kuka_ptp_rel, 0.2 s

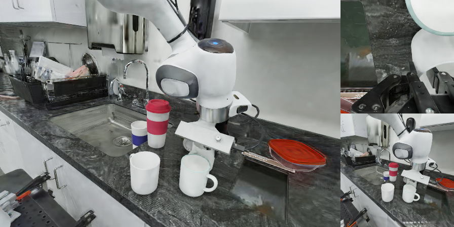R joints -1 19 -36 -127 57 151 -83, 496 -353 217, 39 -1 -92, 2 100 0, 22. Camera 11 -474 520, 80 48 -36, 54 -84 8

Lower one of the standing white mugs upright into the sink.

PTP_REL {A1 -0.13, A2 -0.06, A3 0.24, A4 -0.11, A5 0.22, A6 0.32, A7 0.07}
GRIP(0.4)
